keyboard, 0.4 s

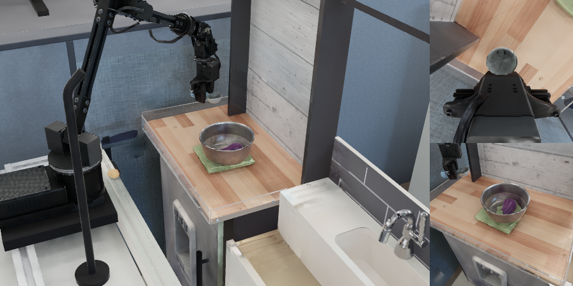R -23 597 1172, 0 100 2, -55 2 -84, 18. Camera 658, 0 53 85, 100 -1 0

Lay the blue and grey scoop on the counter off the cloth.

> a1 x18
